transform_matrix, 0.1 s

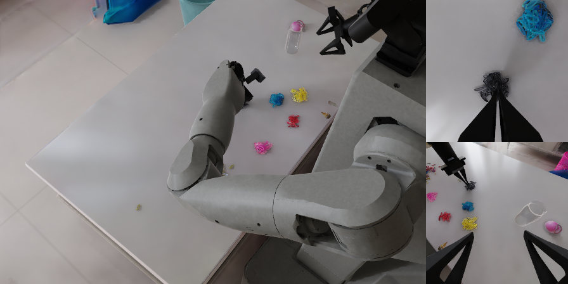R 418 -476 146, 57 48 -67, 64 -77 0, 89. L 529 -172 23, 1 -30 -96, -96 26 -9, 4. Camera 21 564 1209, 34 -40 -85, -76 -65 0
right matrix: 0.513 0.640 0.573 0.418 0.424 -0.768 0.479 -0.476 0.747 -0.003 -0.665 0.146; gripper: 0.089
left matrix: -0.278 -0.961 0.011 0.529 -0.919 0.262 -0.296 -0.172 0.281 -0.093 -0.955 0.023; gripper: 0.004

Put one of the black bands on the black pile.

right matrix: 0.512 0.640 0.573 0.418 0.424 -0.768 0.480 -0.476 0.747 -0.003 -0.665 0.146; gripper: 0.090
left matrix: -0.284 -0.959 0.017 0.528 -0.917 0.267 -0.295 -0.174 0.279 -0.100 -0.955 0.022; gripper: 0.002
